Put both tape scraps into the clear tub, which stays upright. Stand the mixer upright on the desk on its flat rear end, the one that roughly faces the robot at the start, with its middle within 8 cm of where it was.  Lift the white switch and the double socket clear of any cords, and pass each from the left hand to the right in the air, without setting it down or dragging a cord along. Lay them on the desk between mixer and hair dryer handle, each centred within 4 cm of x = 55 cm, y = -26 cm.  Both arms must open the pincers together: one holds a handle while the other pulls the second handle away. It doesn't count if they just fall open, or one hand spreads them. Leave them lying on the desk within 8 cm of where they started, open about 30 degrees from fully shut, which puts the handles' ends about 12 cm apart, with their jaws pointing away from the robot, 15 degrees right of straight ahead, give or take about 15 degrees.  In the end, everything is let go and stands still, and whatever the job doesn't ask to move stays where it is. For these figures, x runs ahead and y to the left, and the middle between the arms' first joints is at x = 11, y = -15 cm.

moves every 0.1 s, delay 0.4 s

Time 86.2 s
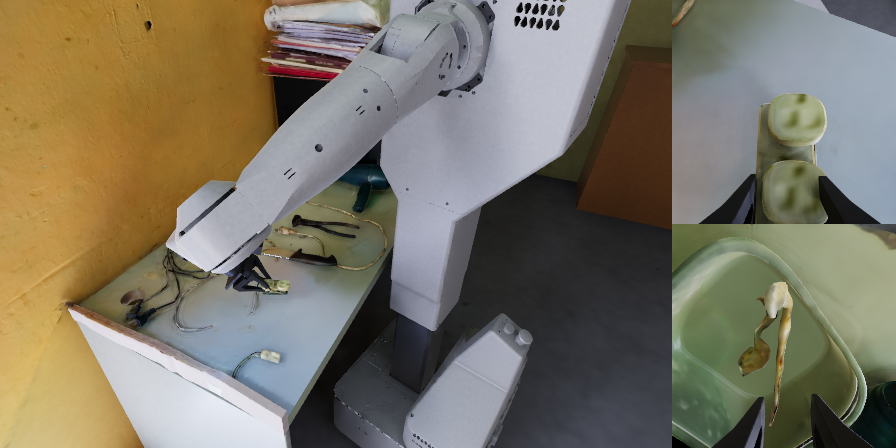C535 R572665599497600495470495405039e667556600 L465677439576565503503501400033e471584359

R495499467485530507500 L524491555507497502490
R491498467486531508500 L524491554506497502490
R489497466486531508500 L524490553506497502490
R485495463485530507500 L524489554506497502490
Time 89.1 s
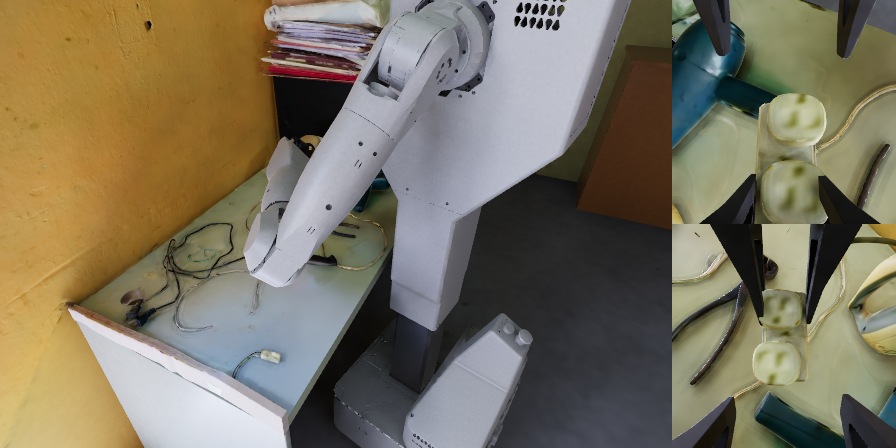C535 R525649532426567506475464590059e652596592 L509657530561567542524535409032e482625399

R485514500
R481517501
R482515499
R486512499
R488511500
R493506499500500500460
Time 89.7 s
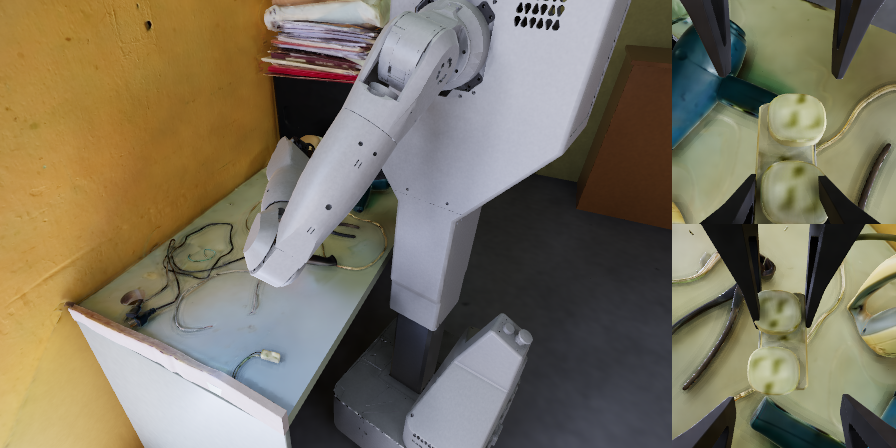C535 R521653533426567507476464590059e650599592 L509657531561567542525535409032e482625399

R497502499500500500460
R499501499500500500460
R499501500500500500468
R499500499500500500468
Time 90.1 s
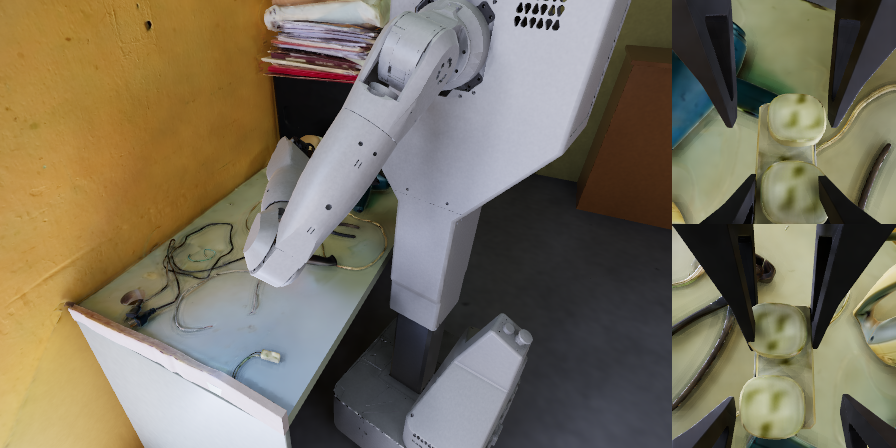C535 R517657533426567507476464590046e646602591 L509657531561567542524535409032e482625399

R500500499499500500468
hold
hold
hold
